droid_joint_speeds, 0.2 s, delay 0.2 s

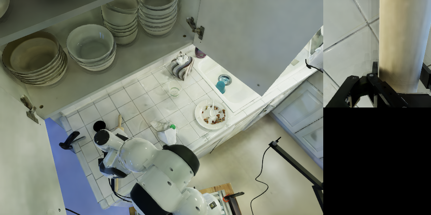R joints 18 12 15 -140 -16 156 58, 422 270 26, 10 -3 -100, 20 98 -1, 58. Camera 56 98 1201, 44 -11 -89, -24 -97 0

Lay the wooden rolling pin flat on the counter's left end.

[0.00, 0.01, -0.01, 0.02, -0.01, 0.02, 0.01, 0.79]
